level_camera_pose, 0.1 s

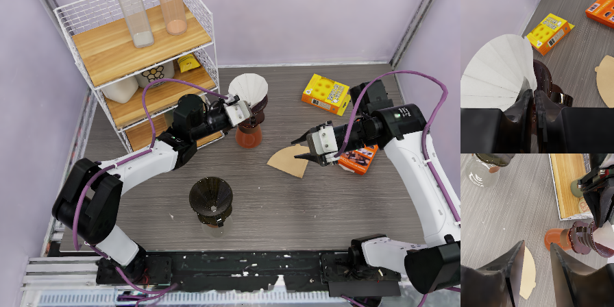R 128 670 392, -89 45 0, -26 -51 82, 30. L 16 724 555, 86 11 50, 39 49 -78, 2. Camera 958, -3 87 50, 100 4 0
R532668348411545500474449582030 L504681389586511550539549422002

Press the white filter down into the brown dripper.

L504682388586511550539549422016
